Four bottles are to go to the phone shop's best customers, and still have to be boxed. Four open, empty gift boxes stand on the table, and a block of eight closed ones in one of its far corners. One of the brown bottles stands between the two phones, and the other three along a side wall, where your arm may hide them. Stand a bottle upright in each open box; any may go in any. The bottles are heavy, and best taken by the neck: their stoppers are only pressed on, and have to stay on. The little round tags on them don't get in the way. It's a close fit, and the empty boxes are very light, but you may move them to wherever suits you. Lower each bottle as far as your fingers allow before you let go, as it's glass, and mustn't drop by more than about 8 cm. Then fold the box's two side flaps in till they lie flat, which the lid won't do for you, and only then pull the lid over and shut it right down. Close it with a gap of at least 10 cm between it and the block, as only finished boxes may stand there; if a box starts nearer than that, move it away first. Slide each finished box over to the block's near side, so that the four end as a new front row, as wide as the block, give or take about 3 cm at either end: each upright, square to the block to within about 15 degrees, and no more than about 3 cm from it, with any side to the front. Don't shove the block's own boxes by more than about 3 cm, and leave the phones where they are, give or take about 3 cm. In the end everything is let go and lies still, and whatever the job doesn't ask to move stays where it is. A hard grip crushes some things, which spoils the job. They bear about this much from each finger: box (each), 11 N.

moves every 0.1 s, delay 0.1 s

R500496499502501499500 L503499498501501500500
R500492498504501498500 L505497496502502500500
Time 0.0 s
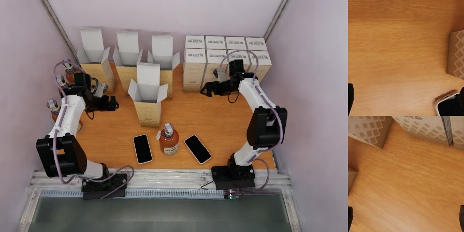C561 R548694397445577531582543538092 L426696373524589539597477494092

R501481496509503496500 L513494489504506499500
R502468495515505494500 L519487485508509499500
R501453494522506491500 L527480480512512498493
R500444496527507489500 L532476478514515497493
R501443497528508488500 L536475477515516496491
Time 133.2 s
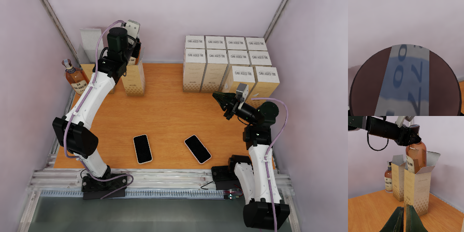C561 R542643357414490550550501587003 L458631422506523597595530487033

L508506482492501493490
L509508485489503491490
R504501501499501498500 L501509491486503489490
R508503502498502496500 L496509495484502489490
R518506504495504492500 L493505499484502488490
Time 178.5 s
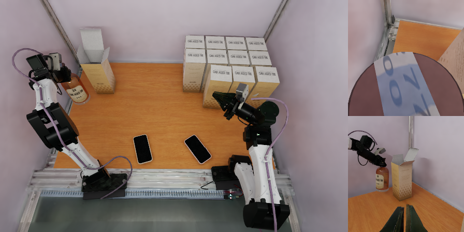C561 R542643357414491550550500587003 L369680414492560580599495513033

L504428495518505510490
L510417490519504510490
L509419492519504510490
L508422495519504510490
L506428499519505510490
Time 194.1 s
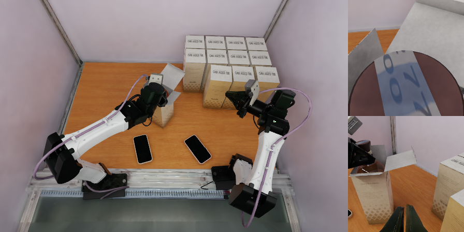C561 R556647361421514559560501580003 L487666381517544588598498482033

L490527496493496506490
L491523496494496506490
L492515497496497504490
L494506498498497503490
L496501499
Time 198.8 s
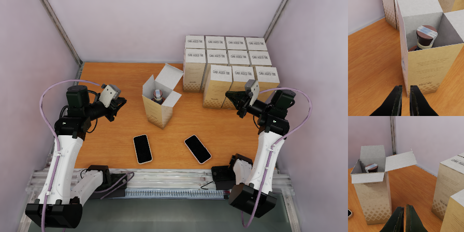C561 R556647361421514559560501580003 L455659360562543566572502431007

L504499499498503497500
L503499500498503498500
hold
hold
hold
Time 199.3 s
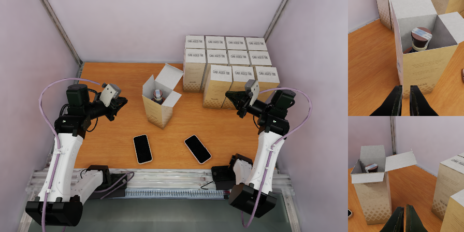C561 R556647361421514559560501580003 L456659359565543563570500428007

hold
hold
hold
R501502504498504499500 L501501502500502501500
R502504509497509498500 L503502504501505502500
R498510512494514497500 L506505512500508504500
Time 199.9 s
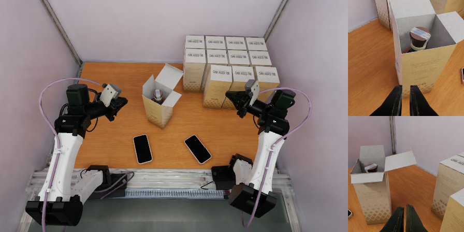C561 R556648362422515560561501579003 L457659359566543562569500427007

R492514512493518496500 L508508518498511505500
R485518511492521495500 L510510527497514506500
R484518511492525494500 L511513532496516506500
R484520513491527494500 L512514533495517507500
R486521516491528494500 L513512530496517507500
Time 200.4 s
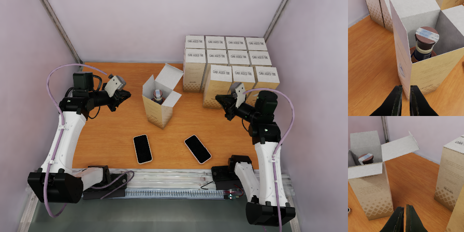C561 R546655361429527565568505573003 L459662370570550551559500419007

R488523517491529494500 L513510529496517507500
R488522517492529494500 L514512528495517507500
R487521517492529493500 L514514528494517507500
R485521517493528493500 L515515527494517507500
R484518516494527494500 L519512519493513505500
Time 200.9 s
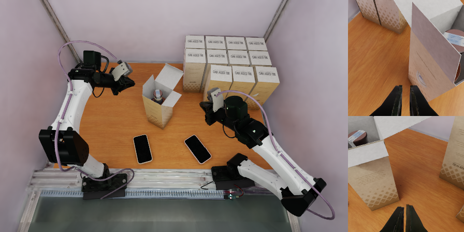C561 R532668360444546568579506561003 L461665387572558537545501411007

R483512514495526495500 L522508511493509504500
R481504513496524497500 L529499497495505502500
R478501512497523498500 L533491491498502502500
R476498513498519499500 L535490485499500501500
R473497514499516499500 L534489483
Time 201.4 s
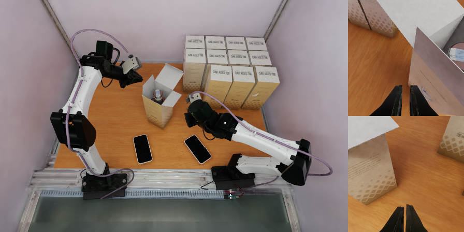C561 R519680362465563570590500544003 L470666392574562526534499406007

R473492516500512499500 L529491484502497500500
R472487517501508499500 L524497483503497500500
R477472517502505499500 L517510487
R481460516503503499500 L512519492501498500500
R484449515504502500500 L507524496
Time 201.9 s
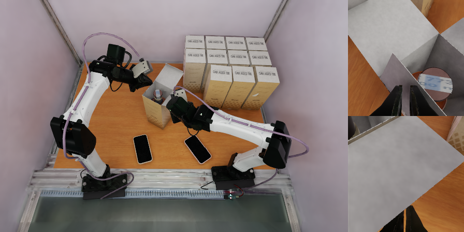C561 R507681367474568569593498537003 L481665386575561526532501405007

R485446515504502501500 L504524497
R492461511503502499500 L503515498
R489471513503503500500 L503509496501499501500
R484477515504502501500 L502512493497499502500
R478482519505502502500 L501512492497499502500
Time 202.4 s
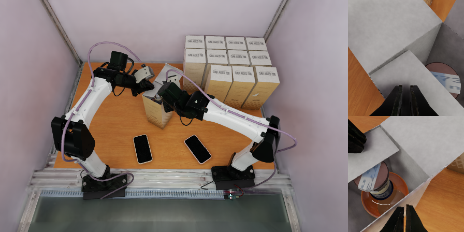C561 R499667371472566570593500537003 L481671386576560526532501405007

R476486521506502504500 L501512492497499502500
R483496516505502504500 L501512492497499502500
R488499514506502504500 L501511492496499502500
R493496511506502505500 L501512492496499502500
R497499508505502504500 L501511493495499502500
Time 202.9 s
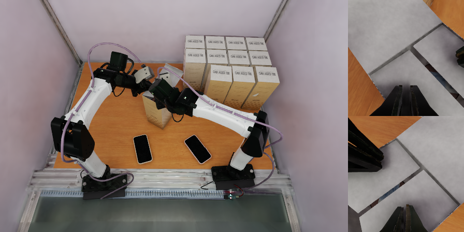C561 R491669375471565570593501537003 L482671386576559527532503405007

R499502507504502502500 L501511493495499502500
R501502506504502501500 L500511495495499503500
R503505505503502500500 L499511496495499503500
R505508503502502498500 L499511496495499503500
R508510501500502496500 L499510496495499502500
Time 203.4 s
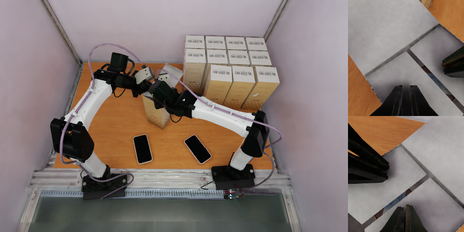C561 R489670376469562572593504536003 L482671385576559528532503405007

R510513499499501495500 L498511496495499502500
R511514498499501494500 L499511496495499502500
R511514498498501494500 L499511496495499502500
R511514498498501493500 L499510496495499502500
R511514498498501493500 L498510496496500502500
